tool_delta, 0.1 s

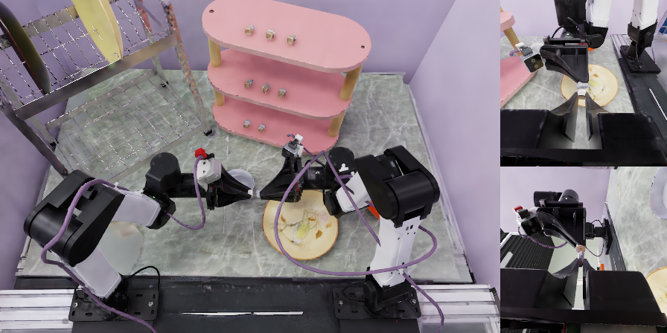R 47 804 408, -100 1 -3, 1 100 -1, 8. L 1 796 404, 100 1 2, 2 -2 -100, 13. Camera 947, 1 86 51, 100 -1 0

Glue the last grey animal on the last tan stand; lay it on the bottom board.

R501499509501501499492 L500500500501500500495
